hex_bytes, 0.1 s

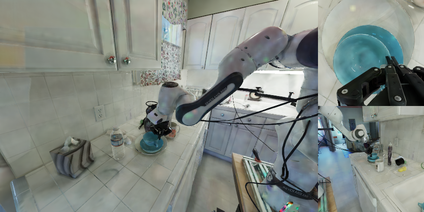R 7 392 541, -13 96 25, 99 14 -2, 4. Camera 489, 1 33 94, 100 -2 0

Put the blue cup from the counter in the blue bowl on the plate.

7F3808824800800800FFF
